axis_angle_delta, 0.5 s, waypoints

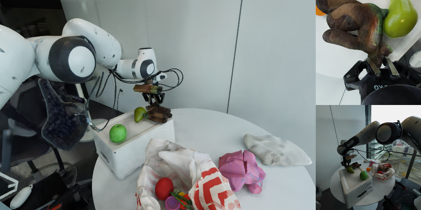R 758 257 182, 11 4 -99, -35 94 0, 48. Camera 196 -383 596, 61 67 -43, 71 -70 -8

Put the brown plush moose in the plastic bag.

position: -0.4 -0.1 6.4; rotation: -0.18 0.96 -0.21 0.8; gripper: 0.9
